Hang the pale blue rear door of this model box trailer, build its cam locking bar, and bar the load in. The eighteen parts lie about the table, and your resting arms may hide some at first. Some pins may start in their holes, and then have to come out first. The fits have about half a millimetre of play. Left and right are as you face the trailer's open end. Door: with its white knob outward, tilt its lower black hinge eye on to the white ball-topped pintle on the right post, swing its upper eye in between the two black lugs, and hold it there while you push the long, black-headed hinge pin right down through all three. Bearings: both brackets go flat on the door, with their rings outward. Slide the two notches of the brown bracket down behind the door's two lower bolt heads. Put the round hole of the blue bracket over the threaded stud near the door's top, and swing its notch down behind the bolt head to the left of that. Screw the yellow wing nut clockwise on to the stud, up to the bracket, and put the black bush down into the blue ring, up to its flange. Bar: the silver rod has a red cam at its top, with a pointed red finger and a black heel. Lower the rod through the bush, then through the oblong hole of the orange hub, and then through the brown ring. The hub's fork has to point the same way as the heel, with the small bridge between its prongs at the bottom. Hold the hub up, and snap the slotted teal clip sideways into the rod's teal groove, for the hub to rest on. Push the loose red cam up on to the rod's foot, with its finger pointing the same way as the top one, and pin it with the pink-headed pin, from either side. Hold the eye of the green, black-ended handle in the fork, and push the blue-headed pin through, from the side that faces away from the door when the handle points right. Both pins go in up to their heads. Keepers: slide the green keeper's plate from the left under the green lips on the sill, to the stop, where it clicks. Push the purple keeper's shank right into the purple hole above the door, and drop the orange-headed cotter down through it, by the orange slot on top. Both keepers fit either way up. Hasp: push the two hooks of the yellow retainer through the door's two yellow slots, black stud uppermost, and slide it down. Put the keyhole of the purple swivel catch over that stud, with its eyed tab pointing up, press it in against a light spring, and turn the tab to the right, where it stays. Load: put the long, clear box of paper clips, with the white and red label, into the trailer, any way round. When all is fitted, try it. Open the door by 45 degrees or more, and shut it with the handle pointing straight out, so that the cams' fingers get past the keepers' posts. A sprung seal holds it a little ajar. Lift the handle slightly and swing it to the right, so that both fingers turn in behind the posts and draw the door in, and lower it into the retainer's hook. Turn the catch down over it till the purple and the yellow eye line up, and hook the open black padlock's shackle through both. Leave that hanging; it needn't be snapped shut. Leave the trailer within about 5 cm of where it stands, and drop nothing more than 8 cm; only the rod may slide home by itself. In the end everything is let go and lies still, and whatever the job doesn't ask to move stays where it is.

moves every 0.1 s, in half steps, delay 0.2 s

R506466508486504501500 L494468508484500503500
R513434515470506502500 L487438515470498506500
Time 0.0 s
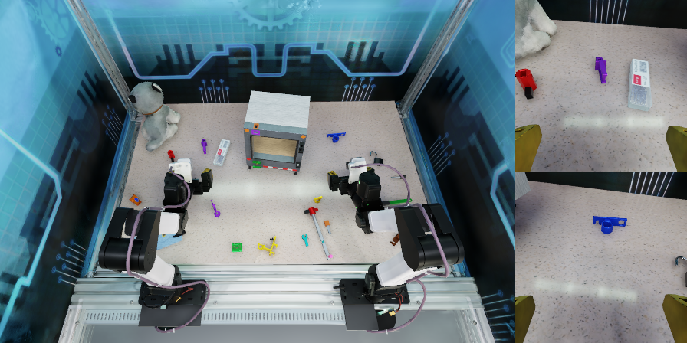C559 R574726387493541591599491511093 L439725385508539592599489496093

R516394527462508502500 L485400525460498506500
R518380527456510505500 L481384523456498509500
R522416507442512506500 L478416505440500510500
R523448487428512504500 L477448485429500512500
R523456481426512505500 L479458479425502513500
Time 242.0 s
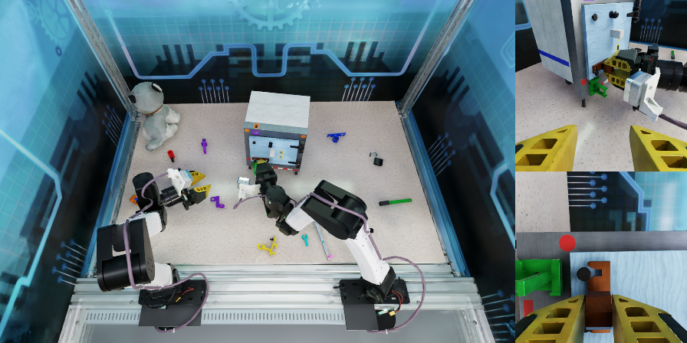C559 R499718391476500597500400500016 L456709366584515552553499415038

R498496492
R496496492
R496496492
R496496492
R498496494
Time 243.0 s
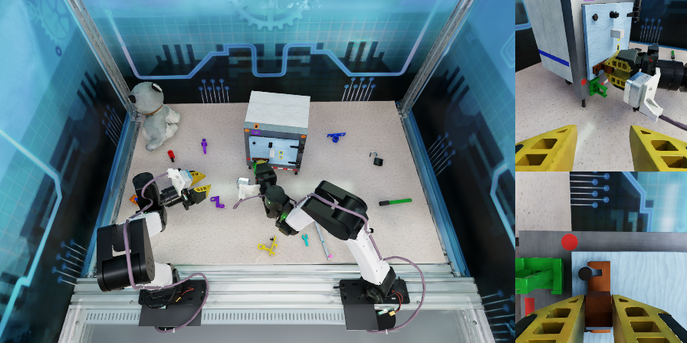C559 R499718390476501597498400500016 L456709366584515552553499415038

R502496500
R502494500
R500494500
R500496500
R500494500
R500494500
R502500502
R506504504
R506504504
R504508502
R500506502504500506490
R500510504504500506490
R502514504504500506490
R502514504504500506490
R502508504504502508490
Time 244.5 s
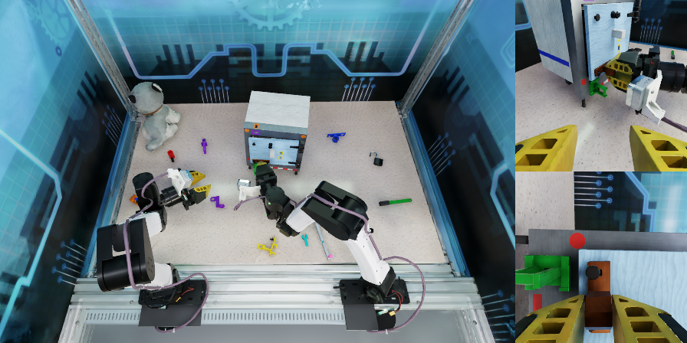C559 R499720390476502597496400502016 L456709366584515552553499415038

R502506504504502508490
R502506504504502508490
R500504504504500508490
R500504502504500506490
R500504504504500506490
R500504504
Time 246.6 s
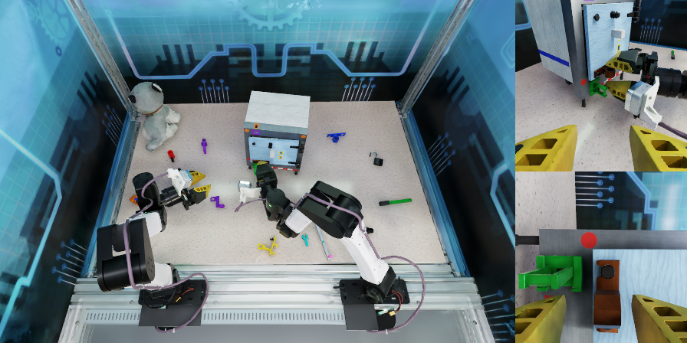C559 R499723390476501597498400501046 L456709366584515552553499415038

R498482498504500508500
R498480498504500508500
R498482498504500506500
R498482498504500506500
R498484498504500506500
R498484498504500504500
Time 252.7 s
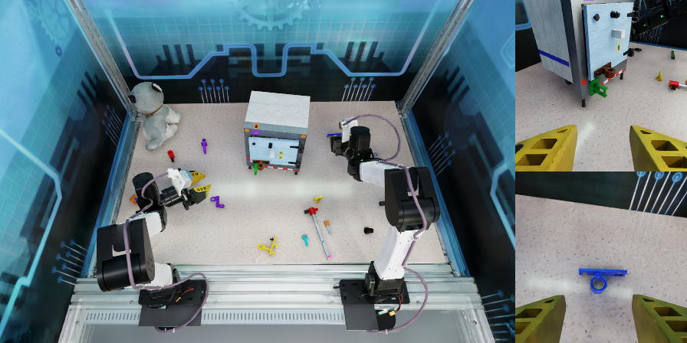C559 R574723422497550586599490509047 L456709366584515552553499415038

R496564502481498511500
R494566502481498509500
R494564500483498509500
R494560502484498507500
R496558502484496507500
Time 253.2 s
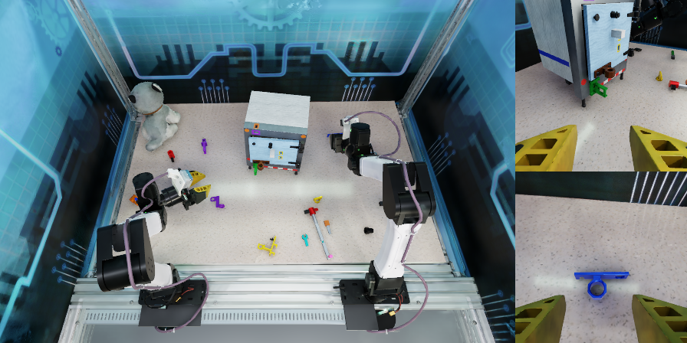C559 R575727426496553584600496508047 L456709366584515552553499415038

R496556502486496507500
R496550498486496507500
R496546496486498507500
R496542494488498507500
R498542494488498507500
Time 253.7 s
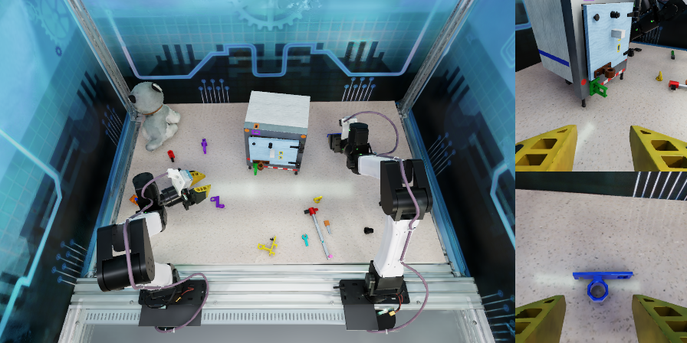C559 R575729427496554584600496508047 L456709366584515552553499415038

R498546492486498507500
R498546492486498507500
R498540492488498505500
R498526492490498503500
R498510496
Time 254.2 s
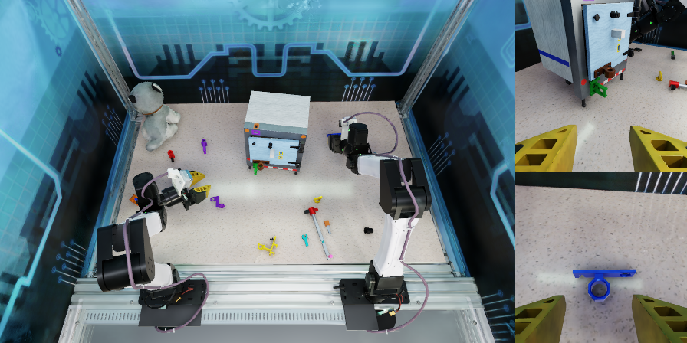C559 R575732427494556582600498508047 L456709366584515552553499415038

hold
hold
hold
hold
hold
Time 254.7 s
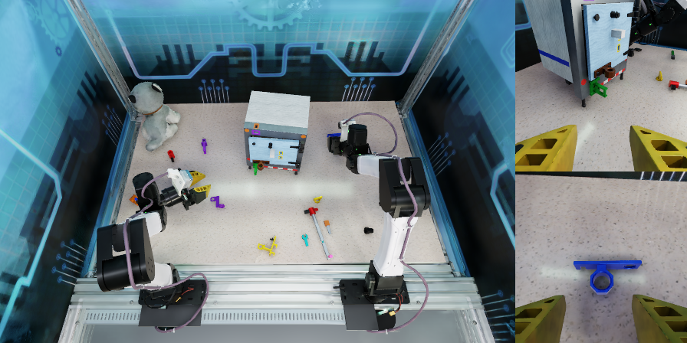C559 R574734427493559581600499509047 L456709366584515552553499415038

hold
R503516512
R501528520
R501536524
R501530524
R500514526506498500500
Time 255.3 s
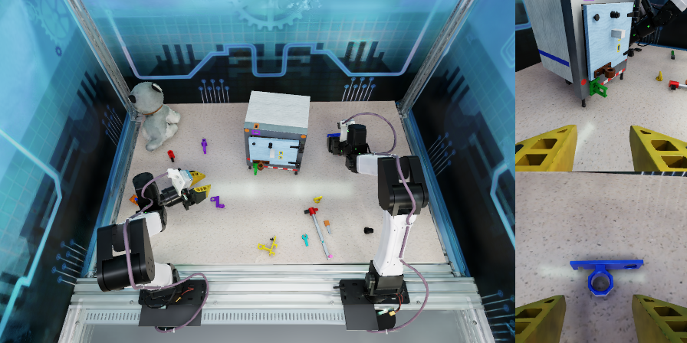C559 R575738428493560579600499509047 L456709366584515552553499415038

R500498530510498501500
R498494528512498501500
R497492520510498499500
R497494520510498499500
R495496522508498500500
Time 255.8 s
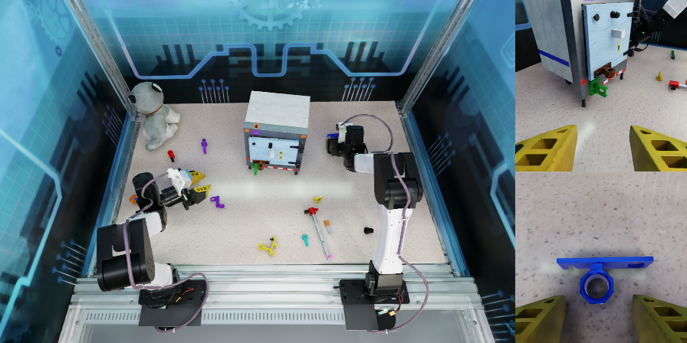C559 R575744431493562578600500509047 L456709366584515552553499415038

R495498524508498500500
R495498520508498500500
R497498512506498500500
R496500508
R496500506
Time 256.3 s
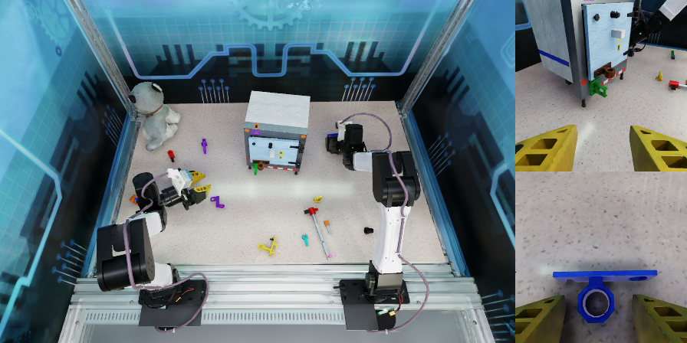C559 R575744434493560579600500509047 L456709366584515552553499415038

R496500506
R496498504
R498500504
R496498504
hold
hold
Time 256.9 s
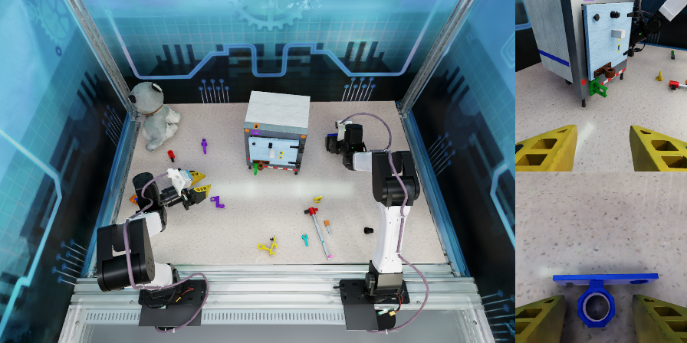C559 R575744434493560580600500509047 L456709366584515552553499415038

hold
hold
R500500500500500498460
R498500500500500498460
R500500500500500498474
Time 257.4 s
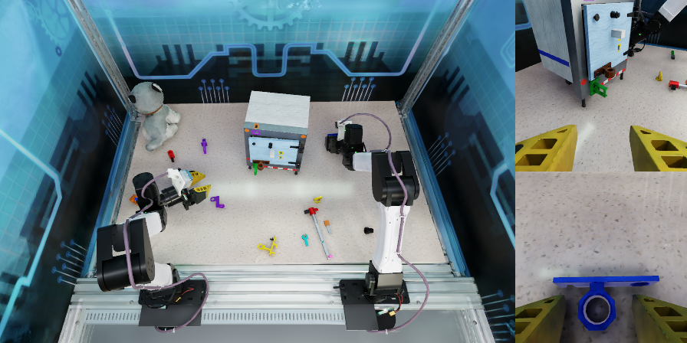C559 R574744434492559580600500509037 L456709366584515552553499415038

R500500500500500498477
R500500500500500498477
R500500500500500500477
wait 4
R496472494
R489446491
R484436465498500502490
R480428437498504504490
R471424418498504506490
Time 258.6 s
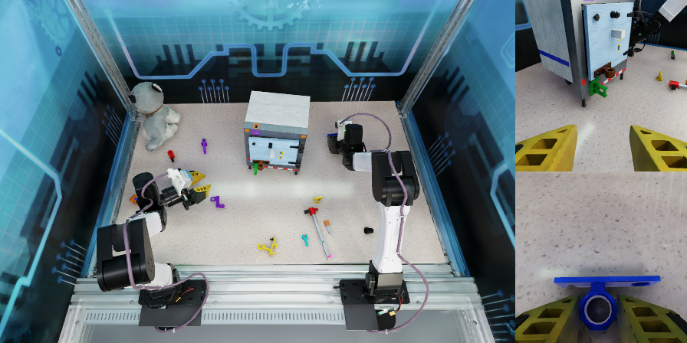C559 R574743434492559580600500510024 L456709366584515552553499415038

R466432408498506508490
R472444408496508508490
R478454405494512508490
R492466430496512508490
R492464430496512508490
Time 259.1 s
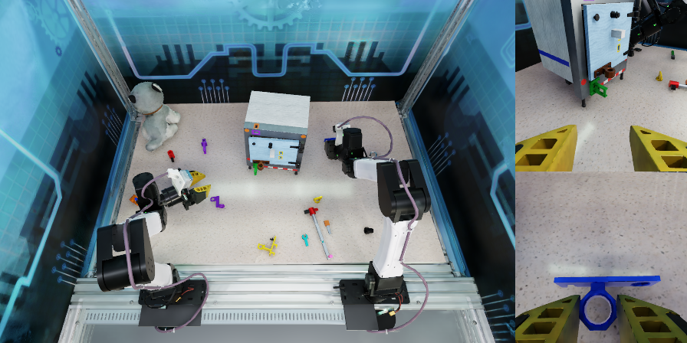C559 R568734420489560579599503511024 L456709366584515552553499415038

R489466425496512508490
R484462407494512508490
R488464429496510506490
R490464428496512506490
R493472422494514506490
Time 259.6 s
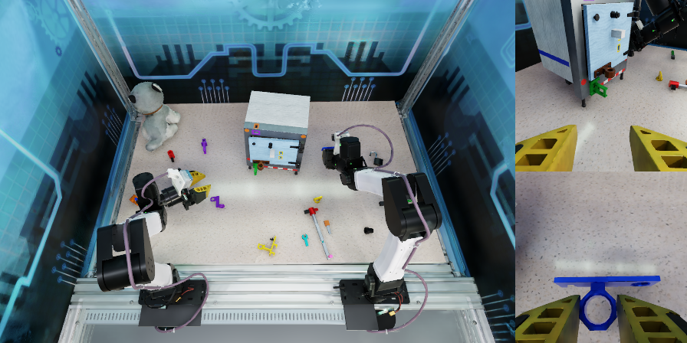C559 R562728406488561578599507510024 L456709366584515552553499415038

R488476401492514506490
R493478424494512506490
R497476426494512506490
R499480420492514506490
R494482398490514507490
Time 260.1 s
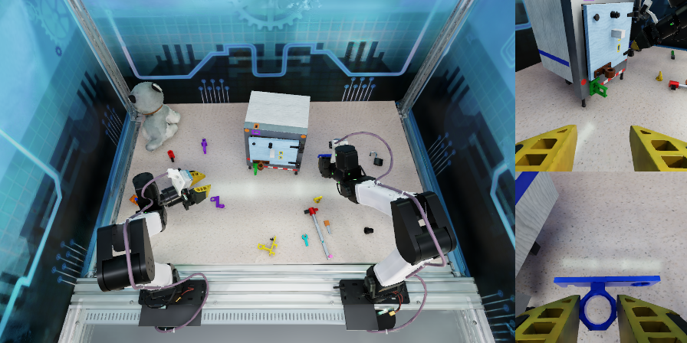C559 R558723396487561578599510508024 L456709366584515552553499415038

R495486420492512504490
R493484426492514504490
R491488424490516505490
R484486409490516505490
R472478410492516506490
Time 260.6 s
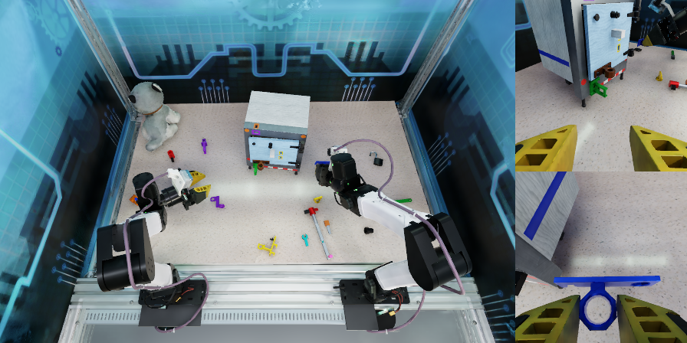C559 R552718383486563577599515506024 L456709366584515552553499415038

R471476420492520506490
R472480430490522507490
R465470448492522506490
R460450468498524508490
R453442481503524510490
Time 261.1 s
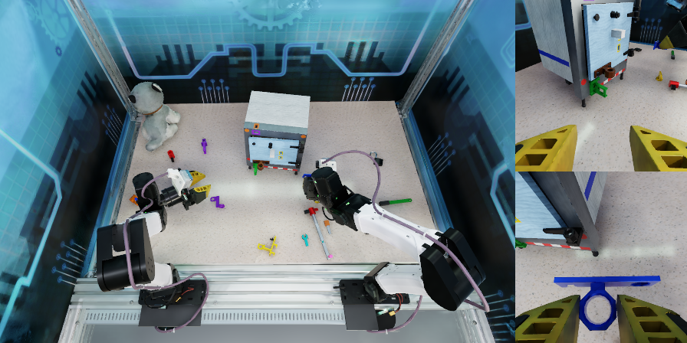C559 R540715369484565574598519505024 L456709366584515552553499415038

R479466489500522504490
R480480493498522502490
R474480498498520500490
R454466503500518502490
R468468498500514502490
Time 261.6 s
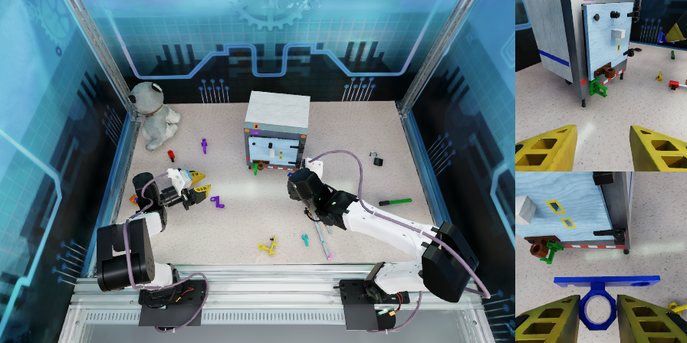C559 R527707367483564575597525501024 L456709366584515552553499415038

R472468500502516502490
R470470500500518502490
R452466503500518502490
R470474500500514500490
R476474499502516500490
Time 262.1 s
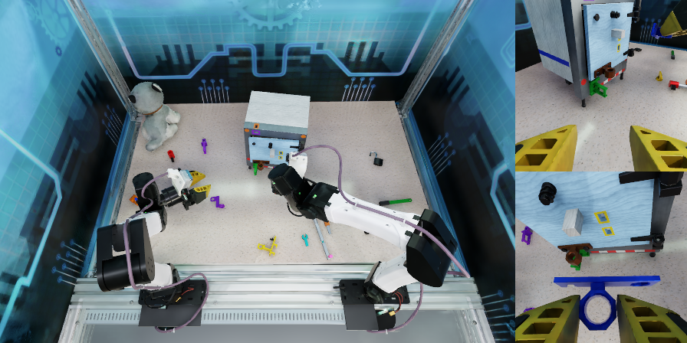C559 R514701368482563576596529498024 L456709366584515552553499415038

R474472500502516498490
R454466503502516500490
R470472500502514500490
R491480515502516498490
R508486528500516494490
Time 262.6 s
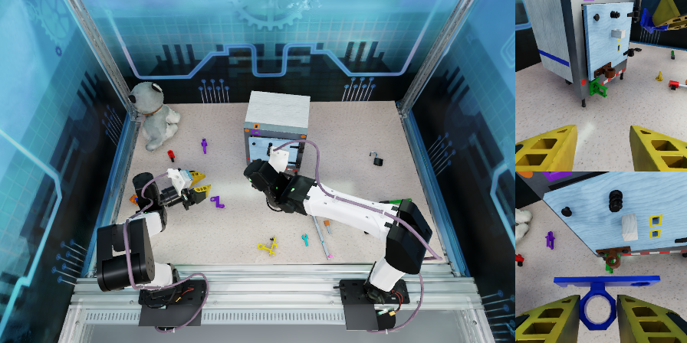C559 R498695369480561577594535496024 L456709366584515552553499415038

R504484536502514494490
R510486527502512494490
R526492526500512494490
R532494526500512494490
R532496526500510494490
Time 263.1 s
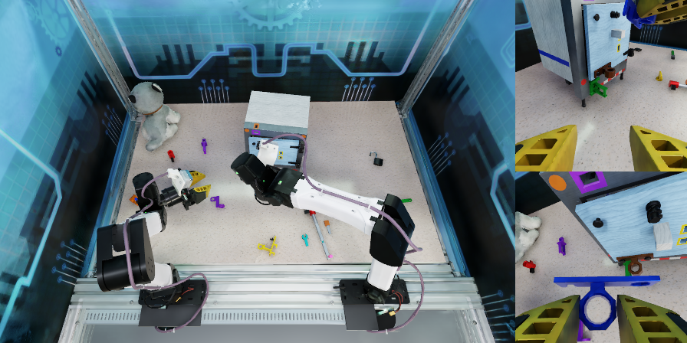C559 R493693373481560577593536494024 L456709366584515552553499415038

R528498524500508492490
R523498521500506492490
R519496519500504492490
R519496519500504494490
R519498515498502494490
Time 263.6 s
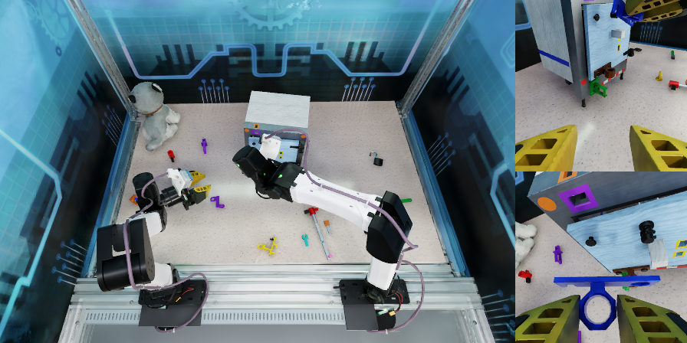C559 R495693378484560578593536491024 L456709366584515552553499415038

R517498509498502494490
R514496503
R512496501
R514498499
R514498499
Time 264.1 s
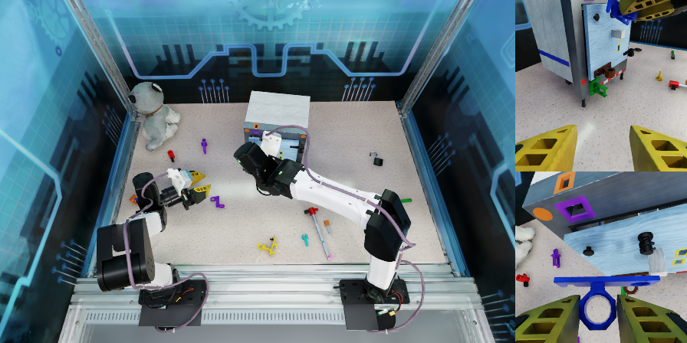C559 R496693380485560578593535491024 L456709366584515552553499415038

R514500499
R512500501
R510500499
R506498500
R502496500
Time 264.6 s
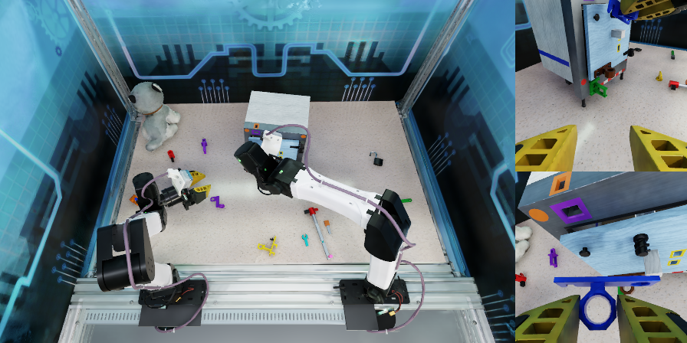C559 R497693380486561578594534490024 L456709366584515552553499415038

R502494500
R502494500
R500494500
R500494500
R500494500
R500496500
R502496500
R502496500
R502494508
R505494514
R507492518
R505494516
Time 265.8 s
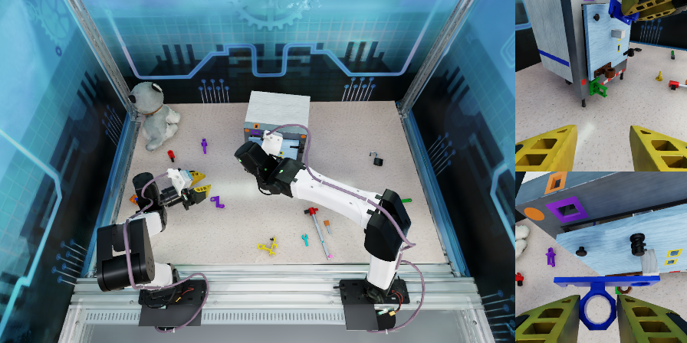C559 R498693380487562578594533490024 L456709366584515552553499415038

R503498516
R499502516
R497504518
R495506514
R493510508
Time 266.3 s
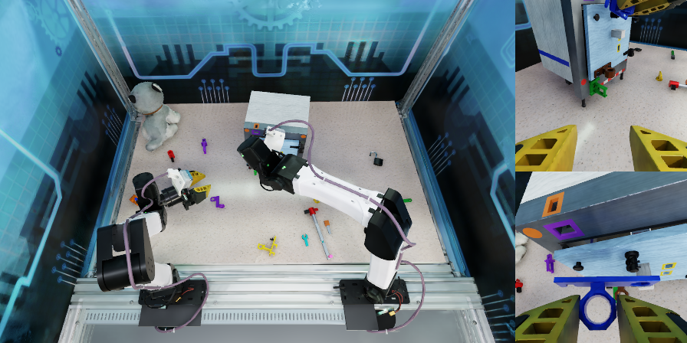C559 R500691383488560579594533489024 L456709366584515552553499415038

R488516503
R488516503
R488516503
R488516503
R490514503
R492510502
R494504502
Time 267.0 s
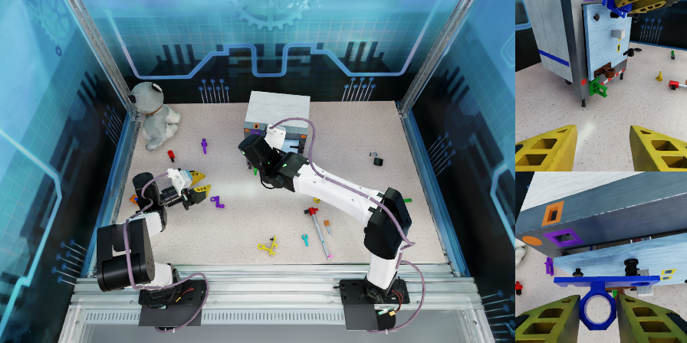C559 R500692384488561578594532489024 L456709366584515552553499415038

R496498502
R498498502
hold
hold
hold
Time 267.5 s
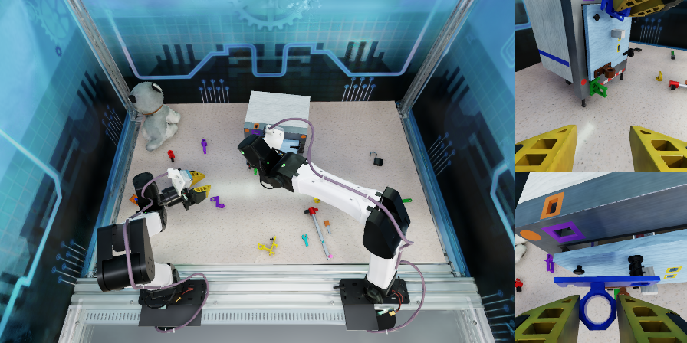C559 R499692384487561578594533490024 L456709366584515552553499415038

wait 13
R500502504500502500490
R500502506500504500490
R501502510
R501498514500506502490
R501492512502506504490
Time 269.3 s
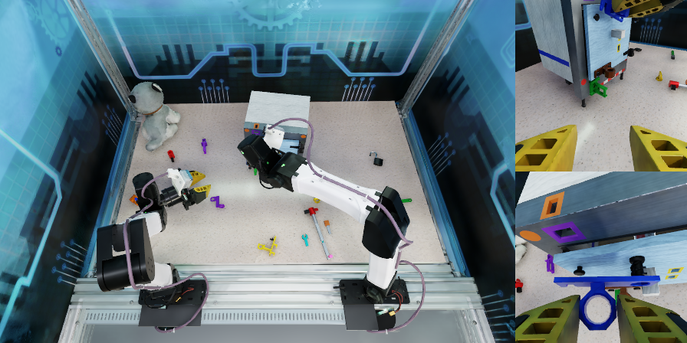C559 R499693385487562578594533490024 L456709366584515552553499415038

R503486510502506504490
R502486508502506504490
R502486508502506504490
R504486508502506504490
R504486508502506504490
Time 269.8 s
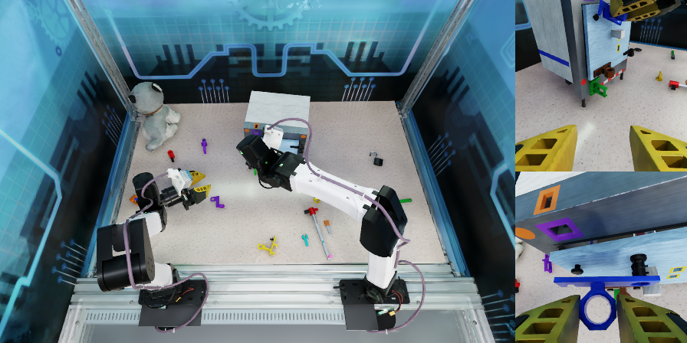C559 R498694385488562577594532489024 L456709366584515552553499415038

R504488508504504504490
R504490508
R504490506
R504492506
R504492506
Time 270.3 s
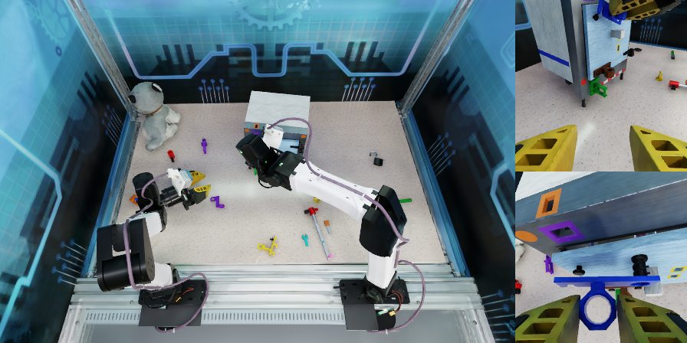C559 R498693385488562577594533488024 L456709366584515552553499415038

R504492506
R504492506
R504492506
R504494504
R504494504
R504496502
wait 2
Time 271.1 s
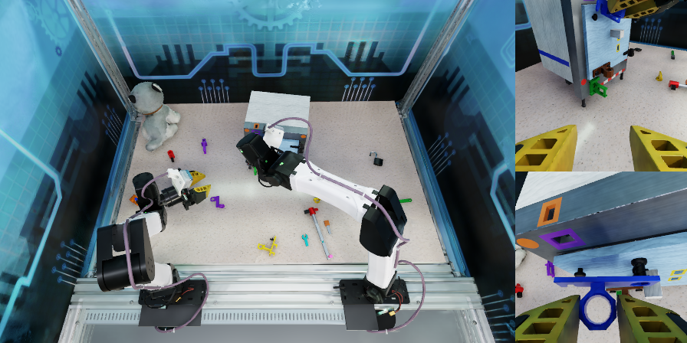C559 R498693386488561578593534488024 L456709366584515552553499415038

R504496500
R504494500500502498490
R506494500
R506492500
R506492500
R506492500
R504494498
R500496496500500498490
R500496496
R496498492
R493500488
R493500488
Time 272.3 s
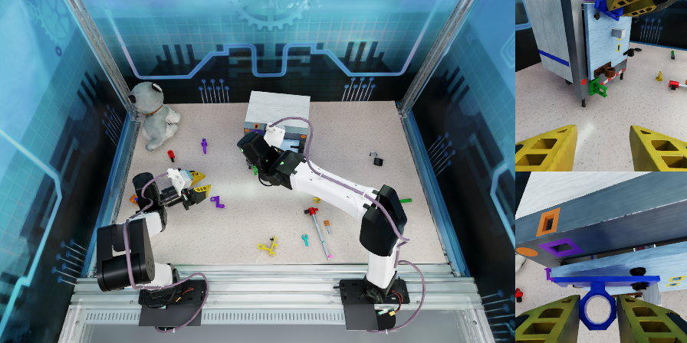C559 R499692387489560579593535487024 L456709366584515552553499415038

R493500488
R493500488
R493500488
R493500488
R493502490
R496502492
R496502494
R496502496
R496502498
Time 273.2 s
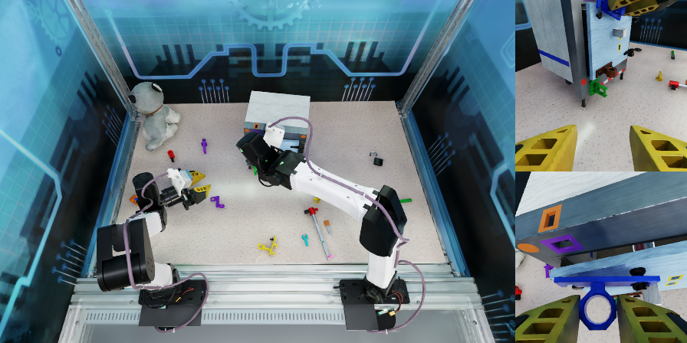C559 R499692386490561579593533487024 L456709366584515552553499415038

hold
R500502506
R503502512
R503502516
R501502514
R501504520
R503504524
R503504524
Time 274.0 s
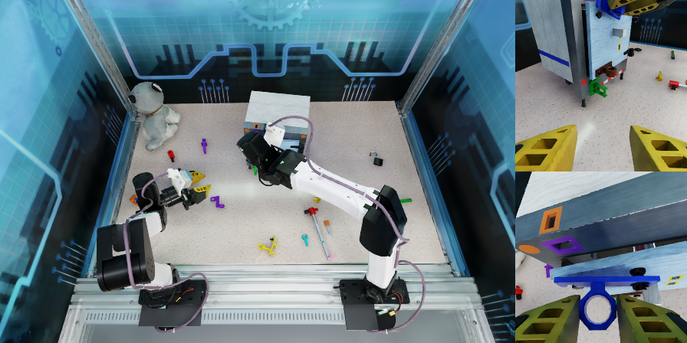C559 R499691386489561579593534487024 L456709366584515552553499415038

R503504520
R503506516
R503506516
R503506516
R501504516
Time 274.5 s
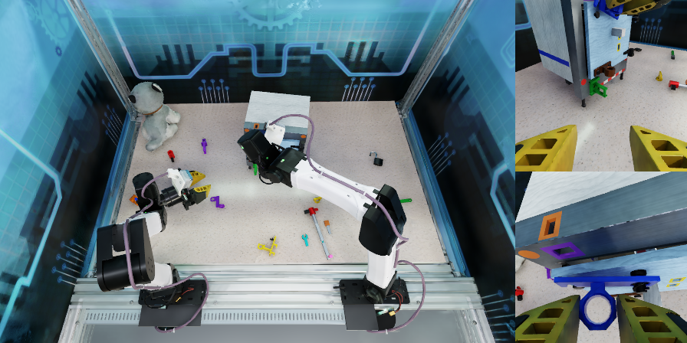C559 R499691388488561578593534487024 L456709366584515552553499415038

R501504512
R500502508
R500502506
R500502504
hold
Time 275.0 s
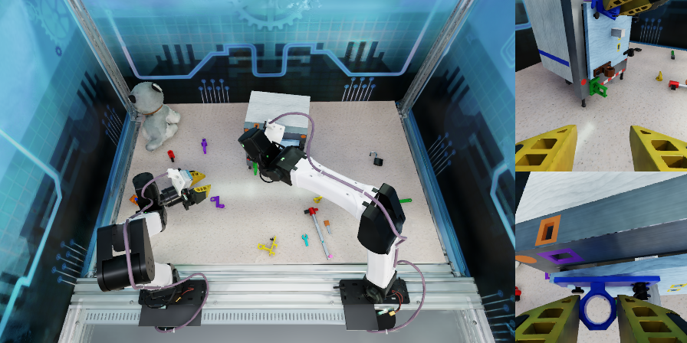C559 R499692389488561578594533488024 L456709366584515552553499415038

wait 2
R498504498500498492490
R494506496499498484490
R494508494496498474490
R494506492496498468490
R495508490496498464490
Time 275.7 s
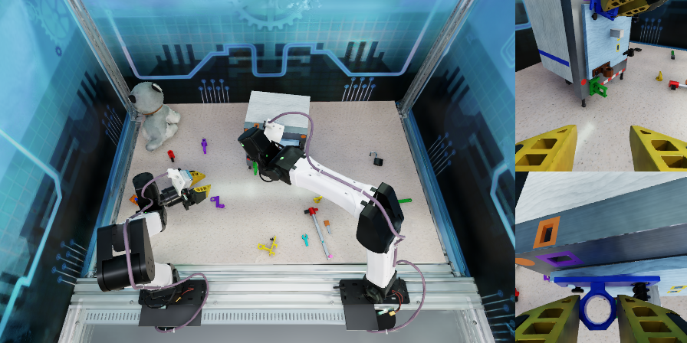C559 R499692390490562578594531488024 L456709366584515552553499415038

R495508488498496464490
R495506488498496464490
R495506488498496464490
R497506488496496462490
R497506488496496462490
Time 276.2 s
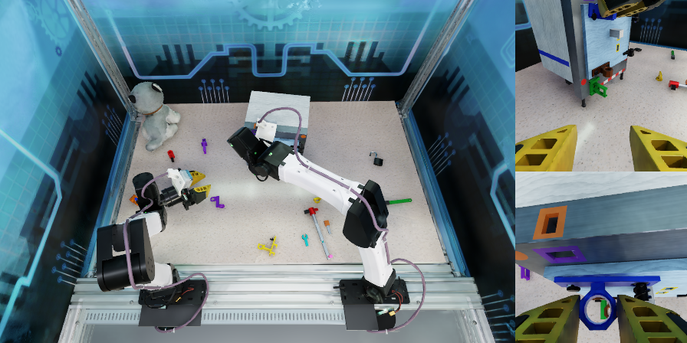C559 R499694390502564577598513486024 L456709366584515552553499415038

R497504488498494470490
R497502488499494480490
R497500488499494486490
R497498490499496488490
R495498490499496490490
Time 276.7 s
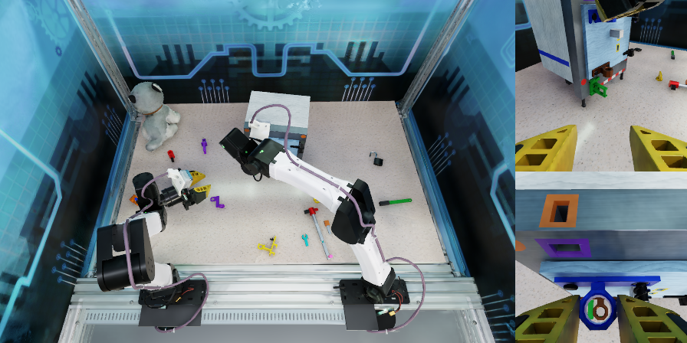C559 R499695390511565575599499486024 L456709366584515552553499415038

R495498490501496490490
R497498490502496492490
R500498494502496492490
R502498496502498492490
R502498496502498492490
R502498496502498492490
R502498496502498494490
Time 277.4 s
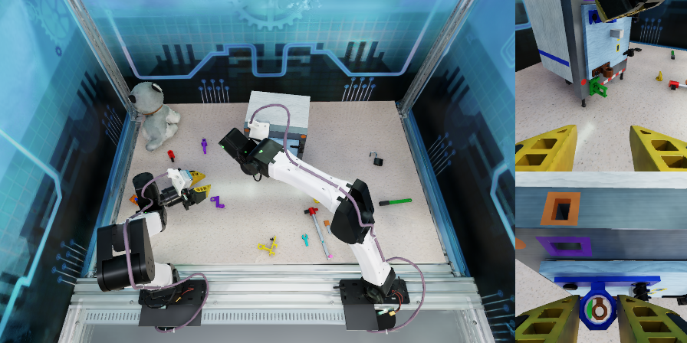C559 R499695390512565575599498487024 L456709366584515552553499415038

R502498496
R502498496
R502498496
R502498498
R502498498
R502498498
R502498494500494498490
R499500490500492500490
R499500490500492500490
R499500490498490502490
R499500490494492502514
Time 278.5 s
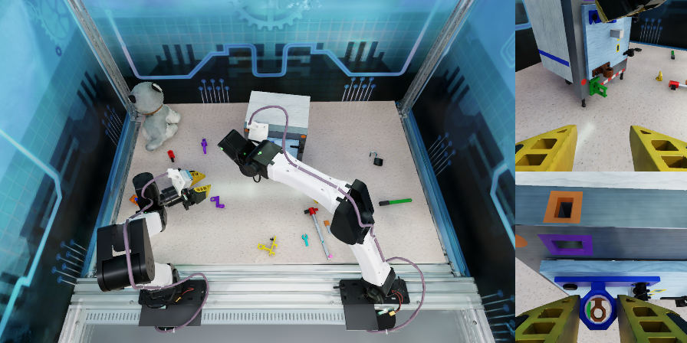C559 R499695390513563577599496487024 L456709366584515552553499415038

R499500490494492502509
R500500492494494504507
R500504492491500517500
R500506492491502521500
R498504492491502521500
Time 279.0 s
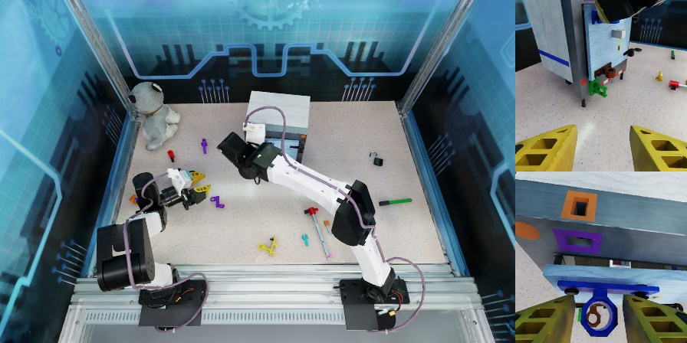C559 R499694389514560579599488492032 L456709366584515552553499415038

R492504493491502521500
R490506495493502518500
R494510498495502512500
R496506500496502508500
R500504502
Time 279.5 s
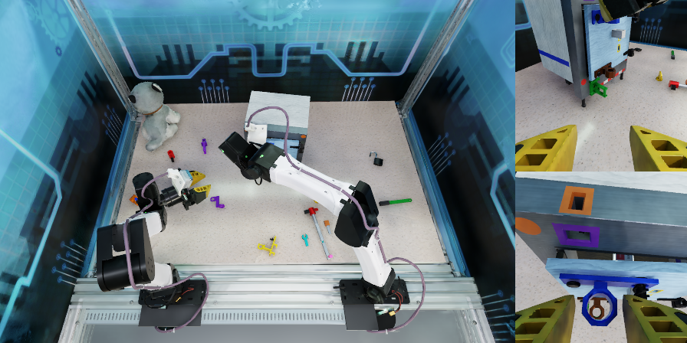C559 R498694388510563577600494492032 L456709366584515552553499415038

hold
hold
hold
hold
hold
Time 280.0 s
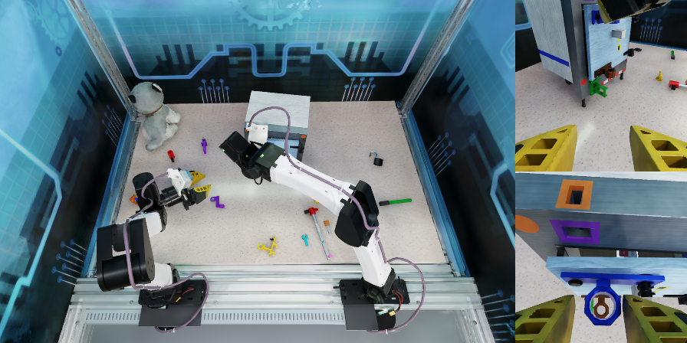C559 R498695388508564576600497491032 L456709366584515552553499415038

R500494492
R499488486
R499482478
R500476472
R501460454
R498446436
R510446439495492486500
R529450452491486477500
R546466471484480467500
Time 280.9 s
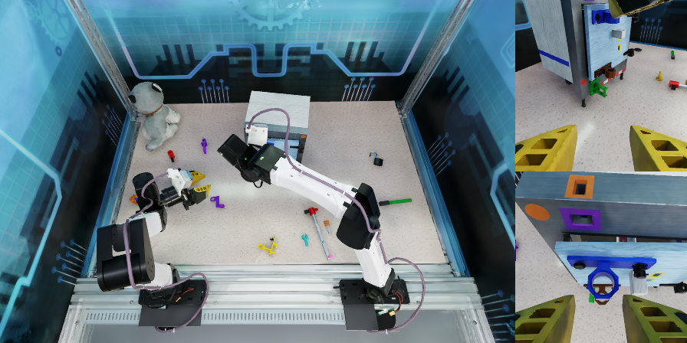C559 R497692382507566575600498493032 L456709366584515552553499415038

R551482479479474459500
R549494483475468455500
R549502481473464454500
R547502479473460456500
R547502479473458460500
